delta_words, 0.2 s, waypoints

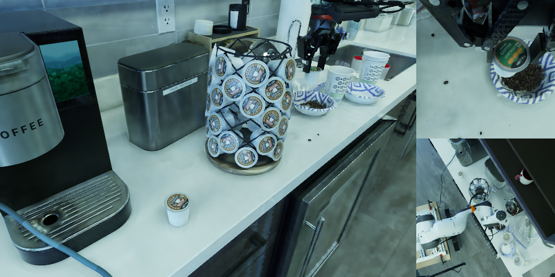R 313 264 798, 2 100 0, 90 -2 43, 50. Camera 426, 1 54 84, 100 -2 0

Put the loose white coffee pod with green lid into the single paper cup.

R right 22 up 14 away 20 tipnear 1 ccw 1 tipleft 1 close 2
